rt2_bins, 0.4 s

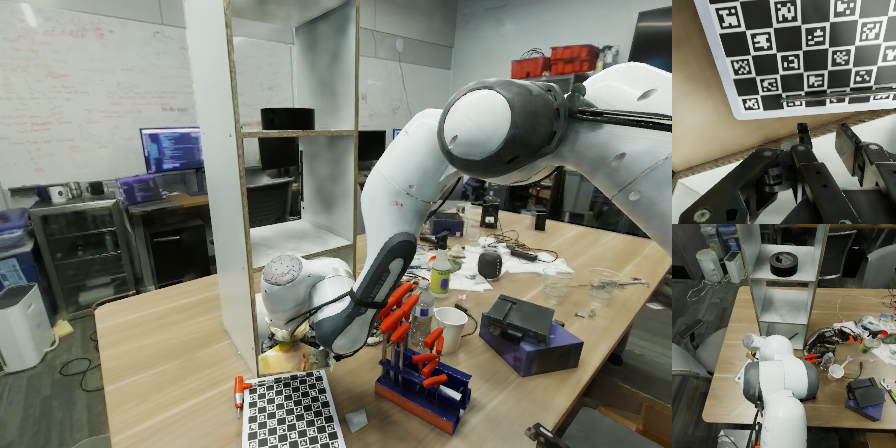R 683 134 77, 35 -22 -91, 49 87 -3, 21. Camera 82 436 628, 78 -56 -29, -58 -81 0

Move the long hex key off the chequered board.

0 122 140 125 132 130 137 186
